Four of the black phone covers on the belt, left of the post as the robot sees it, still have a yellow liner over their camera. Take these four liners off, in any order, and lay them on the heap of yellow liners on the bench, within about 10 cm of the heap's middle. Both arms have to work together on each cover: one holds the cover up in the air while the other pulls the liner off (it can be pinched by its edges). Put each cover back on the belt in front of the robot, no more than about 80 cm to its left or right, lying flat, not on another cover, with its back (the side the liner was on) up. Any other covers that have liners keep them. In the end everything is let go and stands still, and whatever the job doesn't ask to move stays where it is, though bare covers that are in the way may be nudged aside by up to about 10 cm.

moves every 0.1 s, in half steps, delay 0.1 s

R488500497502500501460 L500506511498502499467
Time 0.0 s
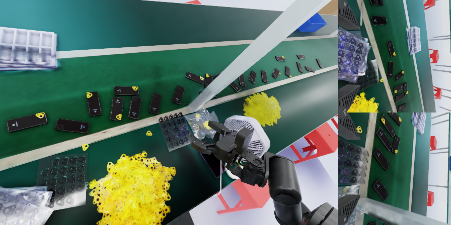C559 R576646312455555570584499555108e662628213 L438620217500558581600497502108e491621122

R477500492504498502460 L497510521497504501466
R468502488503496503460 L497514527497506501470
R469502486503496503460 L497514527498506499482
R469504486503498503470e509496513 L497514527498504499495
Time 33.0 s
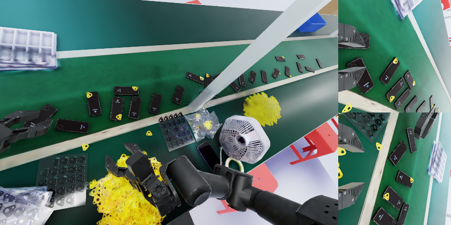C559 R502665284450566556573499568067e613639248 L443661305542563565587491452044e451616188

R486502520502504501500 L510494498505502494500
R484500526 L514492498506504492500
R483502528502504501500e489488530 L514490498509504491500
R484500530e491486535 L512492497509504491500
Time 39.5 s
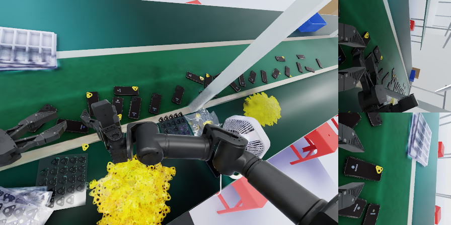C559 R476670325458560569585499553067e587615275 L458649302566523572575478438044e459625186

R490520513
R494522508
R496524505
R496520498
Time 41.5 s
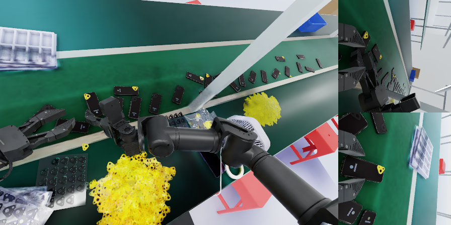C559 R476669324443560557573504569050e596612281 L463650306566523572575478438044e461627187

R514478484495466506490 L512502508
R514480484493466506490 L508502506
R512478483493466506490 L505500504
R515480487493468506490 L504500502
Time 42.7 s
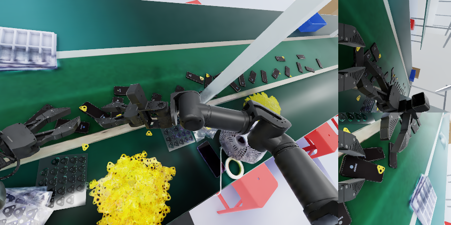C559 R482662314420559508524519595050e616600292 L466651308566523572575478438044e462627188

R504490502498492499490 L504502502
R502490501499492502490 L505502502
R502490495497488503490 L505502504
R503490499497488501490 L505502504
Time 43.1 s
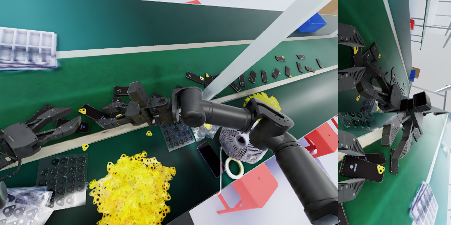C559 R483661312419559500516521596050e616598293 L467651308566523572575478438044e462628188

R502488501499490502490 L506502505
R501488498499490502490 L505502504
R501492498497492501490 L505502504
R501492503500494500490
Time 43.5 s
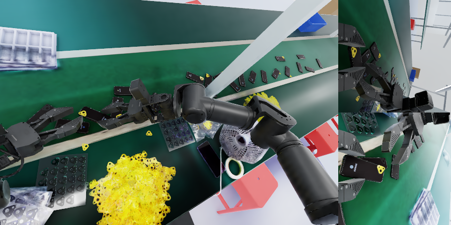C559 R484660311420559493508523597050e616596294 L468651309566523572575478438044e463628189

R500492500500494500490 L503500503
R499490497499494502490
R498490499499494502490 L503500503
R499492497499492502490 L503500503
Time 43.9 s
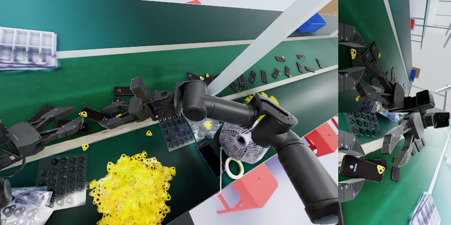C559 R485659311420559489504524597050e616595294 L469651309566523572575478438044e463628189

R500492500499494502490 L503500503
R499492497499494502490 L504500502
R499490497500494500490 L503500503
R498490499500494500490 L505500502
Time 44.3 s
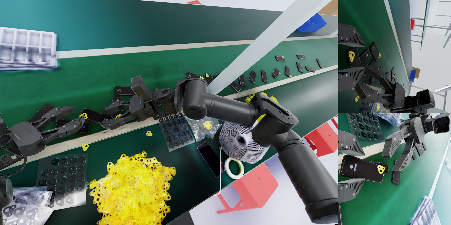C559 R485659310421559485500525597050e615594295 L469651310566523572575478438044e463628189

R496490498499492502490 L504500502
R499492497497492501490 L504500502
R498492499497494501490 L503502503
R497492501e498504499 L504502502
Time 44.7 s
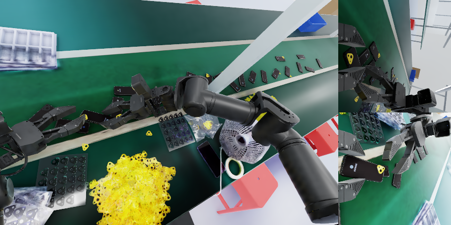C559 R486658309422559480495527596050e615593295 L470651310566523572575478438044e463628189

R497494501
R495494498
R495494498
R495494498
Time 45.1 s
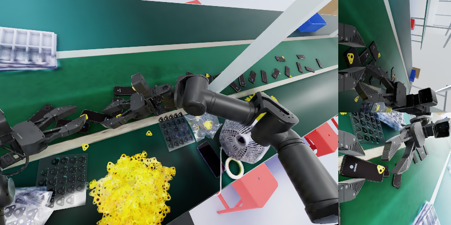C559 R486658309422559479495527596050e614594295 L470652310566523572575478438044e463628190

R496496498
R498496499
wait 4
L505504502498498499500
L511508505
L512506503
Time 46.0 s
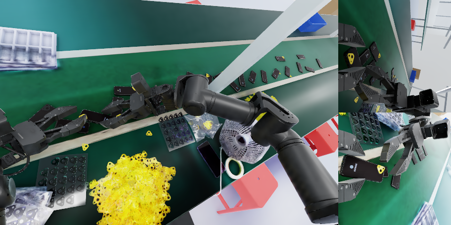C559 R485657309422559479494527596050e614594295 L471652311565524572576478439044e464629189

L510510502
L508512501
L509514500
L503514497
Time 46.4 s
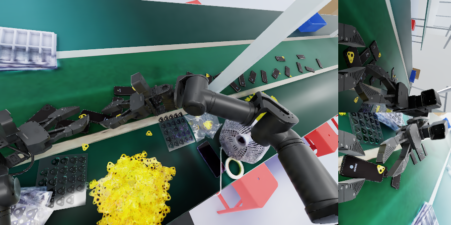C559 R485657309422558479494527596050e614594295 L472654311565523572576478439044e465629189

L502512496
L501508498498500499494
L503504499498500499494
L502502501500500500488
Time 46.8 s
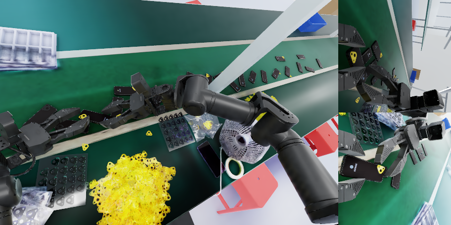C559 R485657309422559479494527596050e614594295 L473655311565524572576477439042e465630189

L502502501500500500488
L503502499500500500488
L503502499500500500488
L500500500500500500488
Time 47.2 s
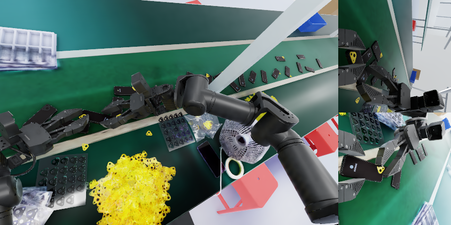C559 R485657309422559479494527596050e614594295 L473655311565524572576477439029e465630189

L500500500500500500488
L500500500500500500488
L500500500500500500494
L500500500500500500494
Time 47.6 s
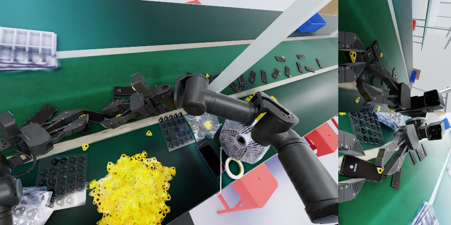C559 R485657309422558479494527596050e614594295 L473655311565524572576477439024e465630189

L497492501500500500494
L497484503500500500504
L495476502
L492470503
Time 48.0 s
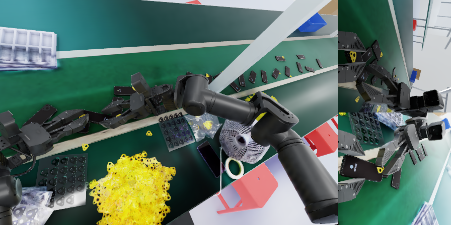C559 R485657309422558479494527596050e614594295 L473654311565524572576477439024e465630189

L492478503
L495488502
L497494501
L496496500
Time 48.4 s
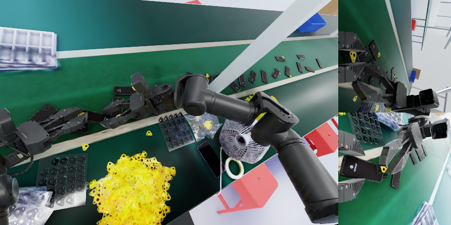C559 R485657309422558479494527596050e614594295 L472652311565524572576477439024e464629189

L496496500
L496496500
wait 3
R494506508504502500490 L494498493
R488512517508504501490 L488494483
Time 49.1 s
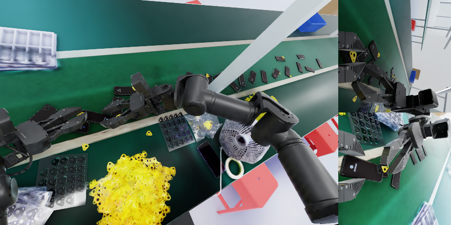C559 R485657310422559479494526596050e614594295 L472651311565524572576477439024e464629188

R485514518508504501490 L494498475499500502500
R487518518507506499490 L503504473
R485516519509506500490 L514506473498502504500
R485516519508504501490 L518508475
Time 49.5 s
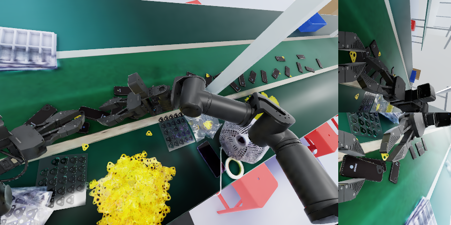C559 R482659313421559486498521598050e612595294 L471650306565525572576478439024e463629184

R485518519509504500490 L520506476498500505500
R486518522509506500490 L521510477
R485516519509506500490 L522506475498502504500
R486520520509506500490 L522508475498502504500
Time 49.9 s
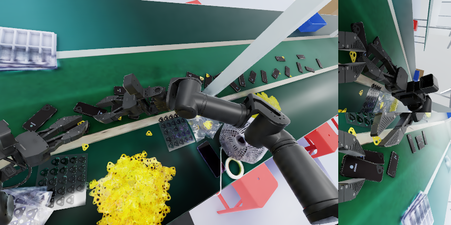C559 R479662317420559492501514599050e608596293 L475651302564527572577480439024e463629178

R485518519509504500490 L520508476498500505500
R484518521509504500490 L521508477
R483518523509506500490 L522506475498502504500
R489514515506504501490 L515506481
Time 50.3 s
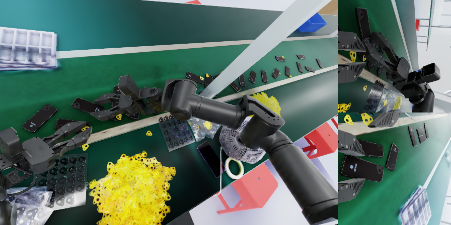C559 R475664322420559499504508600050e605598292 L479652298564530571577482439024e463630173

R491516511504502500490 L515506482498500504500
R490518517507504499490 L517508481
R488520517507504499490 L521508479498500504500
R488520517507504499490 L519508478498500504500
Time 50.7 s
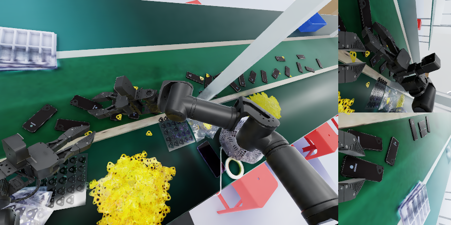C559 R473667325420559504507503600050e601599291 L482653294563532571577483439024e463630168

R491524516507504499490 L520506476498502504500
R492526514506504501490 L520508476498502504500
R494530508 L519508478498500505500e513504477
R498532504 L519508478e513506477
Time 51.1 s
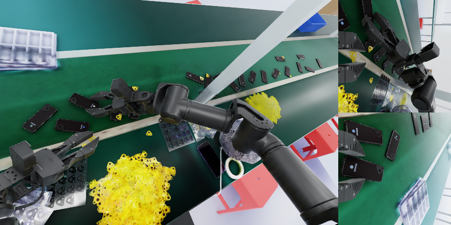C559 R470671328419559508510499600050e598601289 L485654290562534570578485439024e464629164

R500526500 L521504479498500504500
R503522499 L519506478
R502512501501500498517 L519506478498500504500
R503508499501500498517 L519508478498500504500
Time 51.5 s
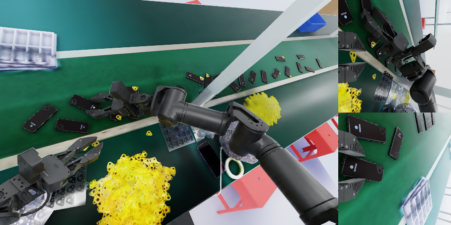C559 R470675328420559509510499599050e596603287 L489654286561537570578487439024e466630159

R502504501500500500514 L519508478498502504500
R502502501500500500506 L519508478498500505500
R502496501 L520508476
R502490501 L522506475498502504500
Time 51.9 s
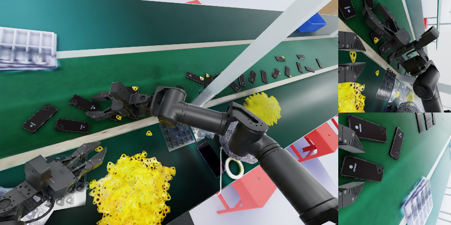C559 R470675328420559509510499599064e596603287 L492655282560539570578488439024e466629155

R499482502 L520508476498502505500
R499482502 L516506479
R503484503500502500500 L518506480498500504500
R505486504501504498500 L518508480
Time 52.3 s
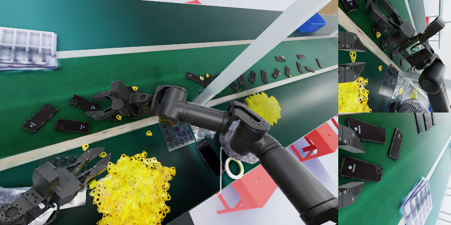C559 R471673328420560509510499599064e597602288 L496656278559541569578490439024e467628151

R505484502501506498500 L519506478498500504500
R506484501501508498500 L519508478498500505500
R510486502499510497500 L520506476
R510488502499510497500 L520506476498500504500
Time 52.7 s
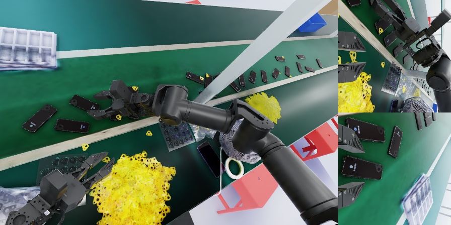C559 R472671328422561513515498599064e599601289 L499657274558544569579492439024e468626146

R510488502499510497500e513506499 L519508478
R511492500499512497500 L519506478498500504500
R513494499499514497500 L520506476498500505500
R514498498497514497500 L520506476
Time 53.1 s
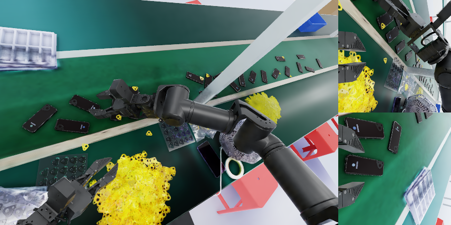C559 R474669329425563519522498597064e601601290 L502658271557545569579493439024e469625143

R513496499497512497500 L522508475498500504500e516498479
R512496499497510497500 L518506480498500504500e515500482
R513496499497512497500 L521504479498500504500
R515498500497514497500 L519506478
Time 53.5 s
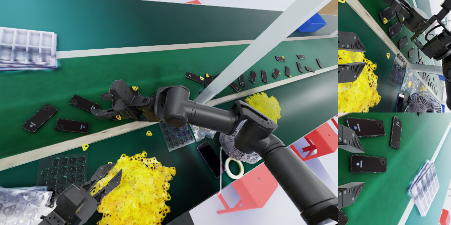C559 R477669329429566525532498595064e602602290 L507659266555548568579495439024e471624138

R515500500497514497500 L520508474497500503500
R513500499497514497500 L520506476498500505500
R513498499497514497500 L521504477
R510498498499510497500 L518504480498500504500
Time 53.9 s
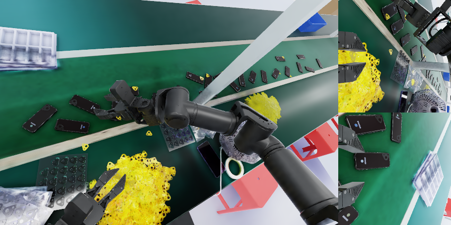C559 R481669330434568532542498591064e603603289 L510660261554550568579497439024e473622134

R510500498499508497500 L515506481
R512500499497510497500 L517506481498500504500
R512500499497512497500 L519508478
R510498498496514498500 L520508476497500503500
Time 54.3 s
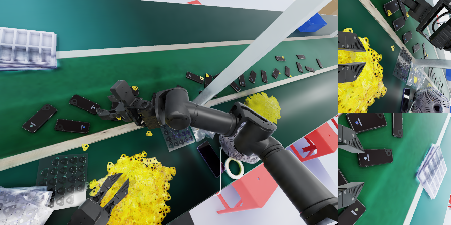C559 R484669330439570536549498587064e603604289 L513661258552552567580499439024e474620131

R511500496495512498500 L519512478497500503500
R512500497495512496500 L518512480498500504500
R512498499497512497500 L517518481
R511500496496512498500 L516522483499502502500
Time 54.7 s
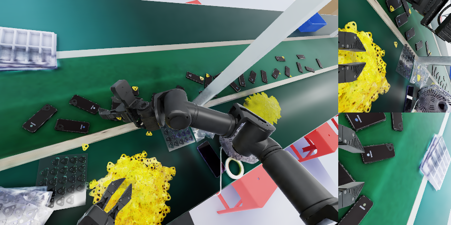C559 R487669330445573540557498582064e603605288 L516663254551554567580500440024e475618128

R512502497496512498500 L509526491
R512500499497512497500 L504528495
R510500498497512497500 L502518496498500499519
R510500498496514498500 L501508498498498499519
